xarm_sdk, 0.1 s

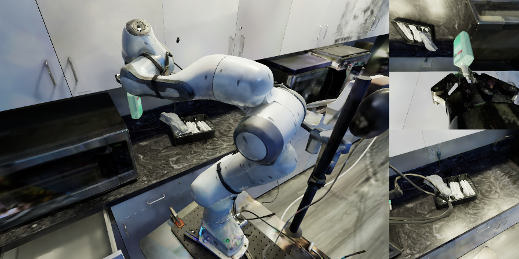R 498 53 722, 65 -14 -75, 20 98 -1, 21. Camera -302 401 1071, 61 -55 -57, -66 -75 1
arm.set_servo_cartesian([498.3, 52.7, 722.2, -179.6, 41.8, 168.5])
arm.set_gripper_position(207)

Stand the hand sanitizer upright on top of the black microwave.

arm.set_servo_cartesian([540.3, 137.4, 745.6, -180.2, 42.1, 177.8])
arm.set_gripper_position(4)
